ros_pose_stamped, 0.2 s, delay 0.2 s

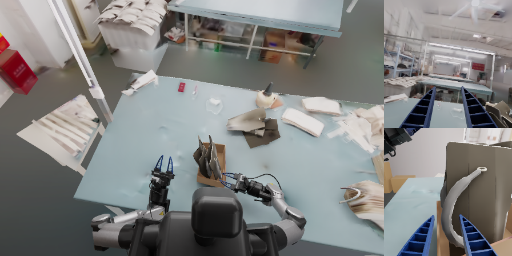R 382 -133 151, 33 94 -3, 94 -33 5, 39. L 393 194 370, 88 -15 46, -24 -96 16, 40. Camera -89 46 1387, 56 2 -83, 4 -100 1
right_pose: {position: {x: 0.3822, y: -0.1334, z: 0.1507}, orientation: {x: -0.576, y: -0.430, z: -0.576, w: 0.390}}
right_gripper: {position: 0.0394}
left_pose: {position: {x: 0.3934, y: 0.1944, z: 0.3698}, orientation: {x: 0.520, y: 0.005, z: 0.841, w: 0.148}}
left_gripper: {position: 0.0400}

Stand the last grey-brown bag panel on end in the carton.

right_pose: {position: {x: 0.3683, y: -0.1771, z: 0.1989}, orientation: {x: -0.577, y: -0.429, z: -0.576, w: 0.389}}
right_gripper: {position: 0.0400}
left_pose: {position: {x: 0.3933, y: 0.1943, z: 0.3697}, orientation: {x: 0.520, y: 0.005, z: 0.841, w: 0.148}}
left_gripper: {position: 0.0404}
